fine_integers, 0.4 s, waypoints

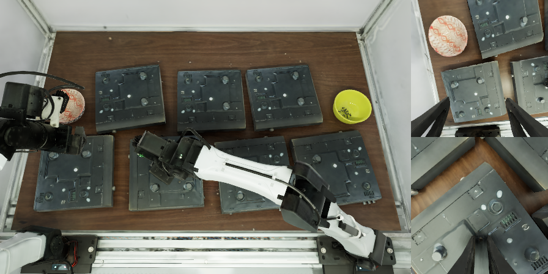R 230 126 50, 22 33 -92, 84 -54 1, 17. L 265 362 162, 32 -4 -95, -13 -99 0, 88. Camera -1 6 861, 36 0 -93, 0 -100 0
23040,12605,5002,-25468,-13949,-5309,1680,26548,36221,16242,30704,-2054,5120,8779

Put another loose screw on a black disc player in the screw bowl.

23027,12505,4647,-25411,-13973,-5300,1798,26544,36194,16250,30715,-2049,5117,8817
